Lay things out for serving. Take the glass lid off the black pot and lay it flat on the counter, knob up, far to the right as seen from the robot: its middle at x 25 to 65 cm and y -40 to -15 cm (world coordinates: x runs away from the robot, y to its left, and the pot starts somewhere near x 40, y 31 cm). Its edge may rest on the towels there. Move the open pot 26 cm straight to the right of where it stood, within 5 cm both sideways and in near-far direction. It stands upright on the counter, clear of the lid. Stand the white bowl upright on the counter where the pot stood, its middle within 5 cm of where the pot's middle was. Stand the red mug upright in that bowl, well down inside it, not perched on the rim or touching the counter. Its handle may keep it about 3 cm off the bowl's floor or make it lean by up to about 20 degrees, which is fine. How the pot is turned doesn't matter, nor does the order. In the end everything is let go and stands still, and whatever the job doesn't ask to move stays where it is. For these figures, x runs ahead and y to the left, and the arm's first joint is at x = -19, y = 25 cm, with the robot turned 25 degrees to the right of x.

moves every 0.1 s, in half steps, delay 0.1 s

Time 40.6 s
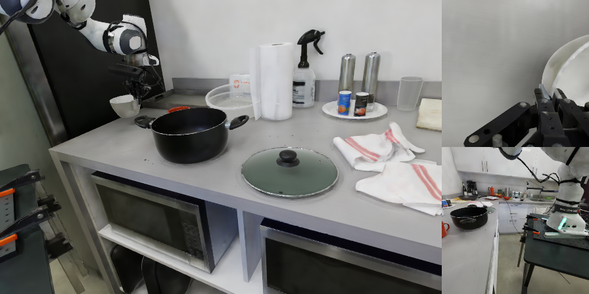C525 R402576529478597509408476530005e386471412

R558474345
R561482322
R557492309
R545504317
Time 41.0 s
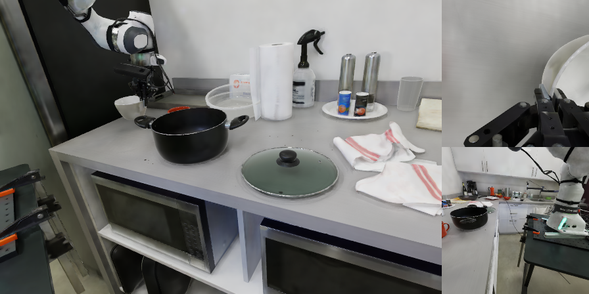C525 R413575513477597509408476530005e393461404

R536512330
R518522363
R509528391
R494532430
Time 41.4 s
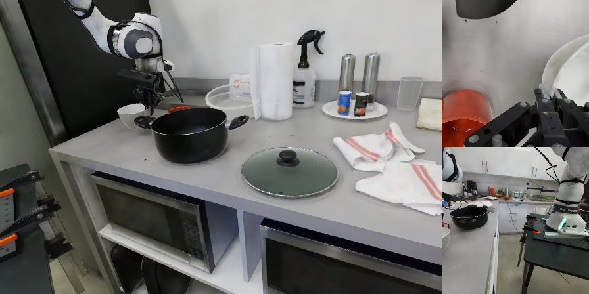C525 R422579490477597508408476531005e398451393

R488534458
R487530475
R492528484
R495522488
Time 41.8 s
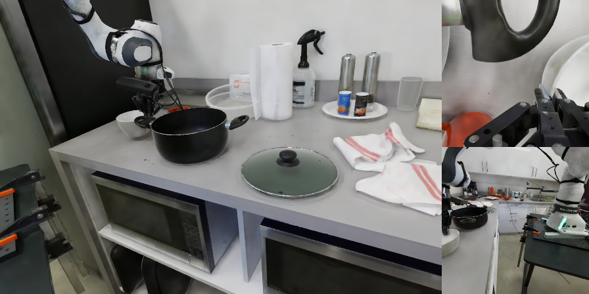C525 R421583486476597508408475531005e400451391

R498516488
R500512490
R500508490
R500508490
